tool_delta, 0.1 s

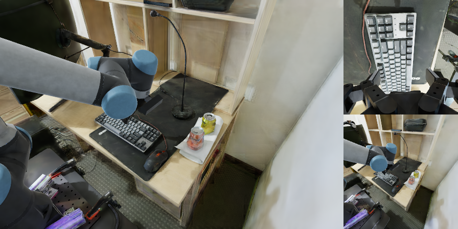R -156 485 542, -29 94 19, -57 -1 -82, 79. Camera 649, 1 66 75, 100 -1 0

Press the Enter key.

R500499493501500499506
